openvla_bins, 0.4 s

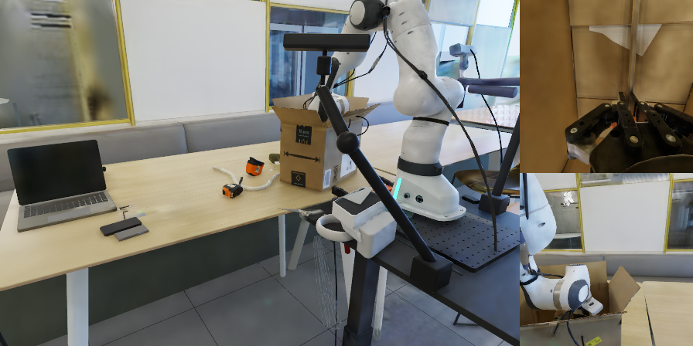R 306 -29 1482, 12 96 25, -77 -7 64, 9. Camera 496, 0 -95 -33

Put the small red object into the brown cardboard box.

128 135 130 128 128 128 0
